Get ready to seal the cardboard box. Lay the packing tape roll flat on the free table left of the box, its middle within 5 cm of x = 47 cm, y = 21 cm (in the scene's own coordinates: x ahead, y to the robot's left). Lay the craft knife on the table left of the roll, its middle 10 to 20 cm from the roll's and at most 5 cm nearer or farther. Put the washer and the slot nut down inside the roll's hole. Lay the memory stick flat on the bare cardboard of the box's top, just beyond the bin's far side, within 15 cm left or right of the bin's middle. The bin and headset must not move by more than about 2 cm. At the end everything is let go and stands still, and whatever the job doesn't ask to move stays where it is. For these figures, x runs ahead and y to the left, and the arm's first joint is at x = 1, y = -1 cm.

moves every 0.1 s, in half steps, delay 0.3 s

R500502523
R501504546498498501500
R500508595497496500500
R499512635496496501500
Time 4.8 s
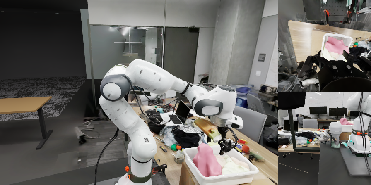C516 R599628422506598517468485594085e477536411

R500516665
R500522678496498501500
R500524681496498501500
R501524679496498501500
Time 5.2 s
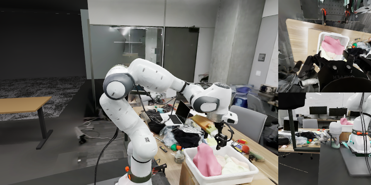C516 R599628431505599516465487593085e479535412

R506520678496498501500
R510516677497498503500
R511524679497498503500
R513532680498498504500
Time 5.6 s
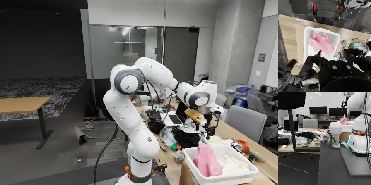C516 R598631458504599513462490592085e484533414

R510548680498496504500
R507560680498496504500
R505578671495496504491
R504592664495496504491
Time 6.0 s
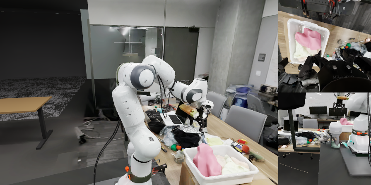C516 R597634487504599510458493591085e497531422

R504608651493496503486
R504620644493496503494
R502634635493496501488
R500642627493496501493
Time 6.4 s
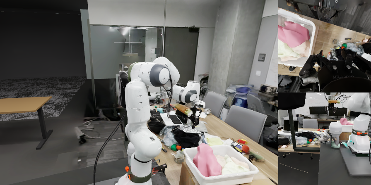C516 R595643509502600509455493589076e511531431

R496650619494496502486
R495656612496496501492
R495658607496498501487
R496660603494498499493
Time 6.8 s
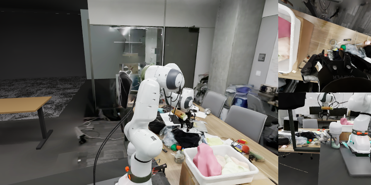C516 R593664531501600504452496588062e530538447

R500664598494498499494
R502666594495498497500
R506672583
R508674573497498497500
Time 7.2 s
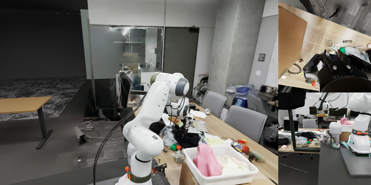C516 R590687545498600502449497586047e543551461

R512658560497500497492
R515640547499500496492
R517608537499502496494
R517582530
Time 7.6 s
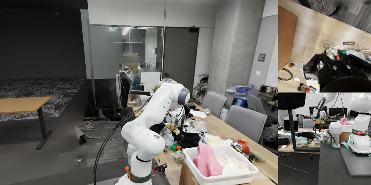C516 R588708555498600500448499585048e550566474

R515548521501502494500
R514524514499500493500
R512510508499500493500
R508502504498502494500
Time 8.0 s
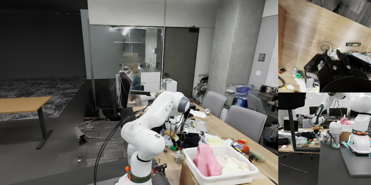C516 R588727560497600500448498585039e553582482

R506502501
R504504499
R503504497
R500504497
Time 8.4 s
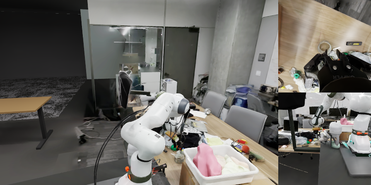C516 R589729562498600500448498585039e553585483

hold
hold
hold
hold
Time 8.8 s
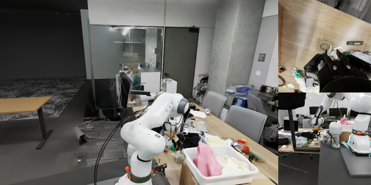C516 R589729562500600500448500586039e553585484

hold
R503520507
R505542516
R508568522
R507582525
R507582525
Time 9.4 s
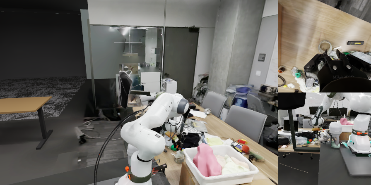C516 R590730562500600499449500586039e553586485

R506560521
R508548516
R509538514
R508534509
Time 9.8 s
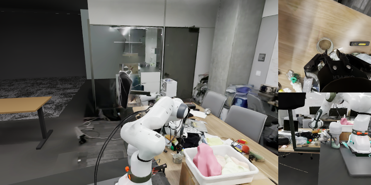C516 R590741564500600499449501586039e553595487

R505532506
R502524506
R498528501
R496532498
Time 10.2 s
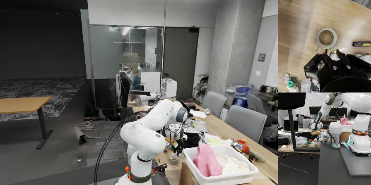C516 R591746565500600499449501586039e553602488

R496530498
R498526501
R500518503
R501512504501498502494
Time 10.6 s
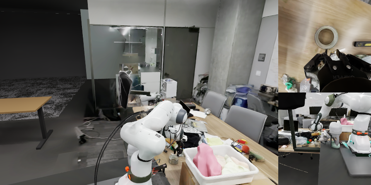C516 R591749565500600499449501586040e553604489

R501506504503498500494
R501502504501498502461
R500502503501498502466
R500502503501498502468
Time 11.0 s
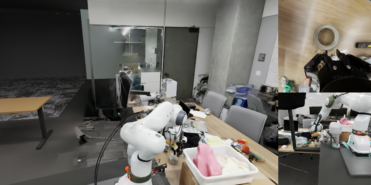C516 R591752565500600499449501586036e553607489

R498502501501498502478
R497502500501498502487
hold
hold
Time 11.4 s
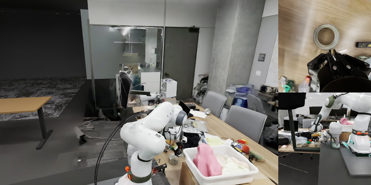C516 R591752566500600499449501586013e553607489

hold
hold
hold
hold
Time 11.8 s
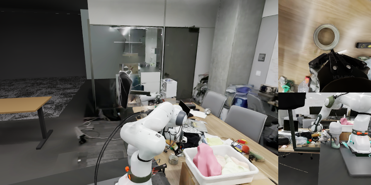C516 R591753566500600499448501586000e553608489

hold
hold
R500472497500500500514
R500444497500500500514
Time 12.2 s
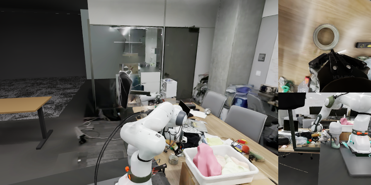C516 R591753566499600500448500586000e553608489

R478424492500500500529
R454410481498500501519
R422430468497500503516
R405454459496500501510
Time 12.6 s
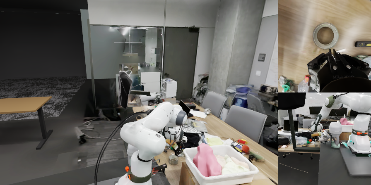C516 R592752567500600500449500586011e553607489

R412474458
R434502460496504501510
R461516467497504500510
R481522474497504500508
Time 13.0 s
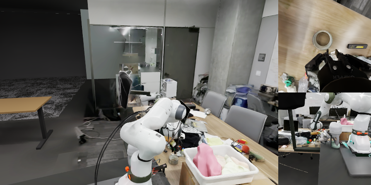C516 R584744567499600501447499585030e551597489

R490522482
R491518489
R493518495
R493516498
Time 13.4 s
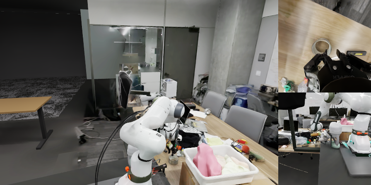C516 R577746563499600500446500584040e549596490

R496516501
R498518504
R499520506
R499516508
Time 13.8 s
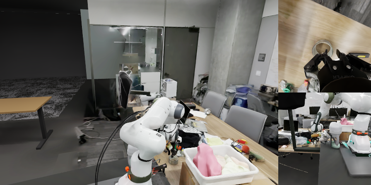C516 R577749561499600499446500584039e549597491

R499512508500504497494
R499508508500504497494
R501504507500504497462
R501502507500506497466
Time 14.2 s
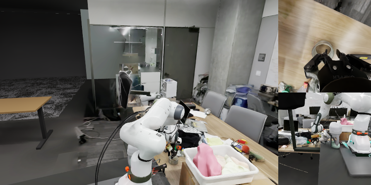C516 R577752561498600499446500584039e549599491

R501500507500506497469
R501500507499504498478
R499502506499504498487
R500502503499502498494
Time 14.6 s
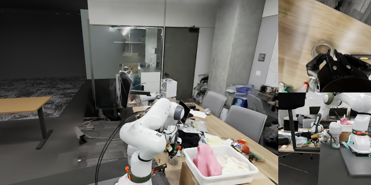C516 R577752561499600500446500584022e549600491

R500502500499500498494
R500502500500500500494
hold
hold
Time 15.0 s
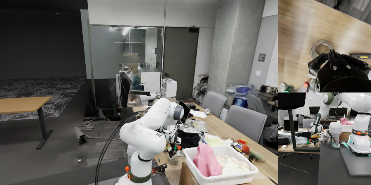C516 R577752562500600500448500586006e548600492

R502472493498506501494
R504442489498512501494
R518432465498518501494
R529426438498522501494
R535428410497524503494
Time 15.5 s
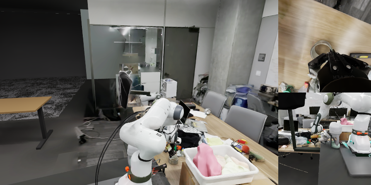C516 R577752562500600500450500586006e548599492

R535442394498524504494
R534454390499524506494
R530464391501522504494
R514470416504516505494
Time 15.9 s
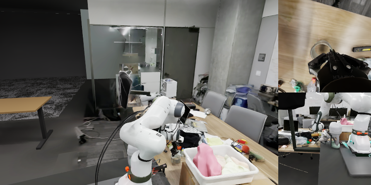C516 R583746557502600499459501591006e549594490

R514472419504516505494
R516472418504518505494
R523472411503518503494
R516472428503514503494
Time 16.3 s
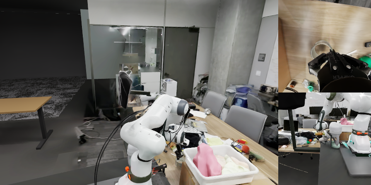C516 R590745544501600498468502595006e553589485

R511486437503512503494
R505496449503510503494
R502504455504510502494
R499504464504508502494
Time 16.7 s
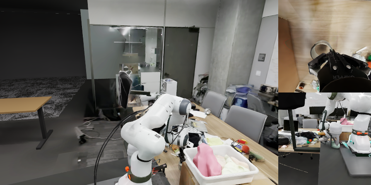C516 R595745534501600498475502597006e556587482

R497510474505506503494
R495514484505504503494
R494514489505504503494
R495514494
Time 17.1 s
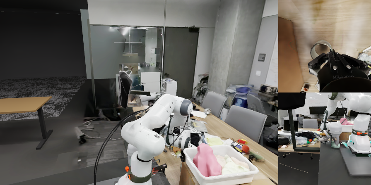C516 R597747528501600498479502598006e558587480

R496508498
R498508501
R500508503
R503508503
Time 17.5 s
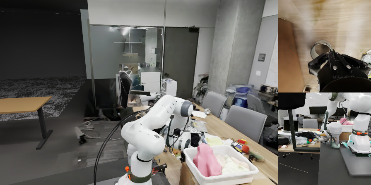C516 R597750526500600498480502598006e559589480

R503506503
R503502503
hold
R501498502
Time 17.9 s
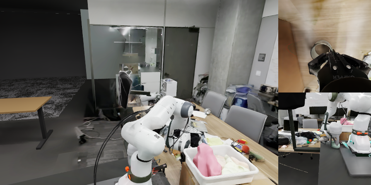C516 R596752526500600498480502598006e559591481

R501498502504500502536
R500498500504500502536
R498498501503498500534
R496498501501498502526
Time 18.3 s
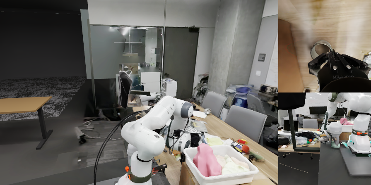C516 R597752526500600498481502598007e559591481

R493498501501498502517
R493498501501498502509
R496498498
R497498497
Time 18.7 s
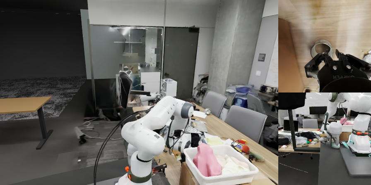C516 R597752527500600500481500598037e560592480

R498498494
R497498497
R497498497
R499496498
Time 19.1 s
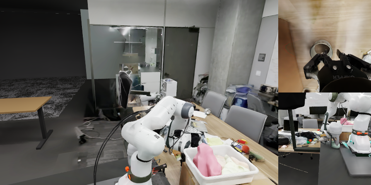C516 R597752527500600500480500598042e560592480

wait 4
R500468500
R500440500
R493404511500490500500
R485378523502478499500
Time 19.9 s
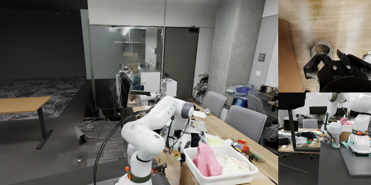C516 R597753526499600500480500598042e560592480

R470388545503454497500
R458408560503434497500
R451436570503420497500
R452460575503416495500
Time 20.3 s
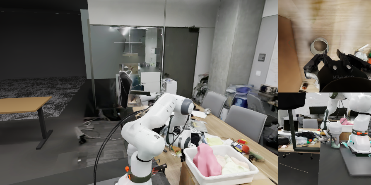C516 R597741531501600504474497596042e558584478

R458478578505414493500
R466488582507412492500
R472496590508412491500
R477504596509412492500
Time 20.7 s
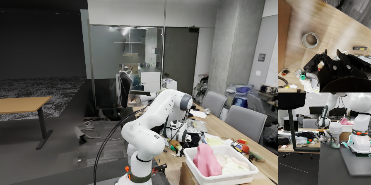C516 R590731542501600509443493582042e556576477

R477516599509412492500
R477526601509412492500
R478536603508412491500
R478542603508414491500
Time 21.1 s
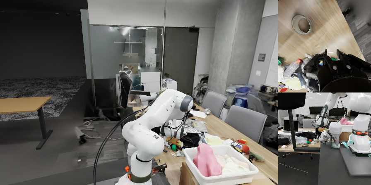C516 R581727557498599516410492543042e557578477

R478546603509414492500
R481550603509416492500
R488550590509428492500
R496550578507440492500
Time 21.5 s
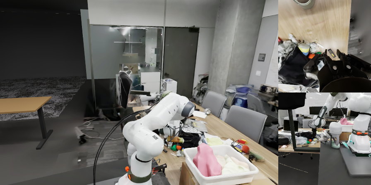C516 R575727569494598520400493503042e560584477

R503546557505454493500
R508542545502466493500
R514536527499480496500
R519530513496490495500
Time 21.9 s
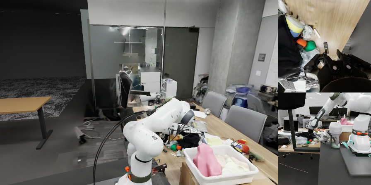C516 R568730582488597523407497463042e562595479

R522526505496496495500
R521524501496498495500
R519522498495500497500
R517522496495500497500
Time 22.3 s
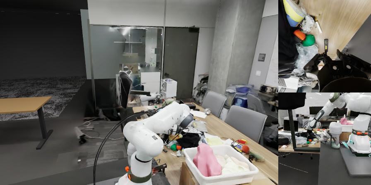C516 R566733588485596524414499449042e563602480

R514520499
R510514500
R504508502
hold
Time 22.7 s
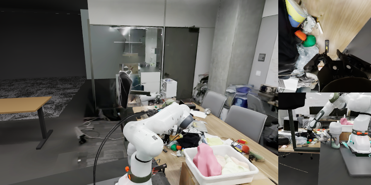C516 R568734588486596523414500448042e563603480

hold
R500496500
R499496498
hold
